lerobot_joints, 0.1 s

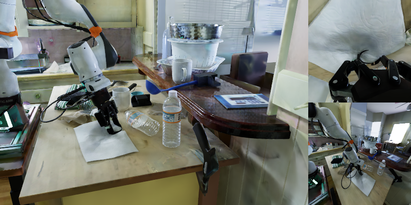R joints -19 15 -5 -142 67 180 -63, 436 -283 16, 32 -16 -93, 45 89 0, 64. Camera 356 -1162 440, 25 91 -34, 96 -27 0
{"j1.pos": -18.6, "j2.pos": 15.5, "j3.pos": -5.0, "j4.pos": -142.5, "j5.pos": 66.8, "j6.pos": 179.7, "j7.pos": -63.4, "grip.pos": 73}

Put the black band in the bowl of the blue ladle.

{"j1.pos": -18.5, "j2.pos": 15.5, "j3.pos": -5.1, "j4.pos": -142.5, "j5.pos": 66.5, "j6.pos": 179.7, "j7.pos": -63.1, "grip.pos": 27}
